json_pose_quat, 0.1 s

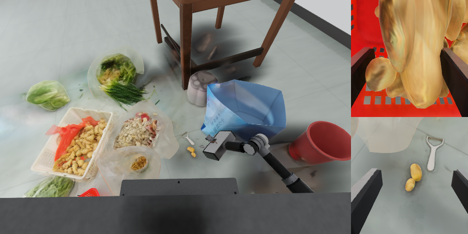R 468 -146 286, 41 45 -79, 74 -67 1, 50. L -30 475 87, -7 -29 -96, 76 -63 13, 44. Base. Camera 145 -3 1083, 53 1 -85, -1 -100 -3
{"right": {"position": [0.468, -0.146, 0.286], "rotation": [0.129, -0.865, -0.384, -0.297], "gripper": 0.050}, "left": {"position": [-0.030, 0.475, 0.087], "rotation": [0.117, 0.899, 0.413, -0.092], "gripper": 0.044}, "base": [0.000, 0.000, 0.000]}

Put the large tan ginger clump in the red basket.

{"left": {"position": [-0.024, 0.474, 0.076], "rotation": [0.119, 0.899, 0.412, -0.088], "gripper": 0.000}}
